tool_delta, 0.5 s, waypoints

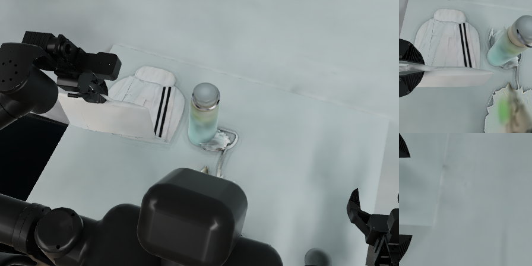R 411 1053 487, 7 25 96, 100 -2 -7, 94. L -238 973 693, 26 95 17, -24 24 -94, 9. Camera 2011, 0 86 52, 100 0 0

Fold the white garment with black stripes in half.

L499473504500500501491
